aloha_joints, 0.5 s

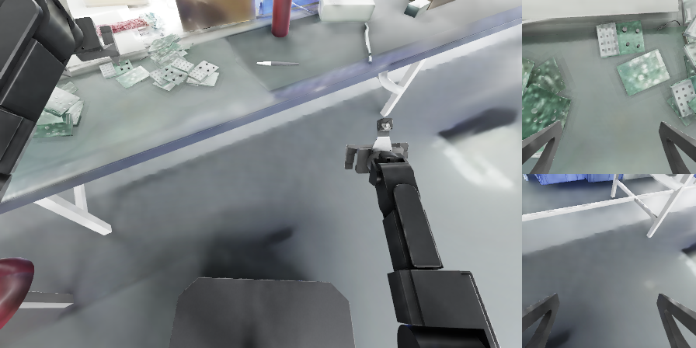R joints -6 8 1 -85 0 -1 35, 607 -269 -82, 83 -10 -55, -2 -99 15, 99. L joints 46 -37 -28 78 35 38 -89, 667 409 103, 36 17 -92, 42 -91 0, 99. Torso joints 120. Base. Camera 216 26 437, 50 0 -87, 3 -100 2
[0.796, -0.654, -0.497, 1.355, 0.603, 0.655, -1.547, 0.99, -0.100, 0.147, 0.015, -1.489, 0.003, -0.018, 0.604, 0.99, 0.120, 0.000, 0.000, 0.000]

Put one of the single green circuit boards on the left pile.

[0.797, -0.654, -0.497, 1.355, 0.603, 0.655, -1.547, 0.99, -0.100, 0.147, 0.015, -1.489, 0.003, -0.018, 0.604, 0.99, 0.120, 0.024, -0.001, -0.028]
